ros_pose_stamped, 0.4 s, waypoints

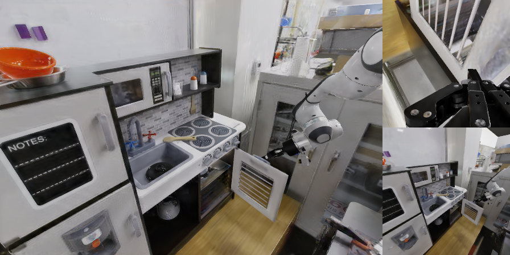R 541 -305 127, 65 46 -60, -9 83 55, 0. Camera 221 451 732, 66 -58 -48, -67 -74 -4
pose: {position: {x: 0.5412, y: -0.3052, z: 0.1268}, orientation: {x: 0.059, y: 0.894, z: 0.283, w: 0.344}}
gripper: {position: 0.0000}

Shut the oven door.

pose: {position: {x: 0.5369, y: -0.2337, z: 0.1351}, orientation: {x: 0.048, y: 0.899, z: 0.240, w: 0.364}}
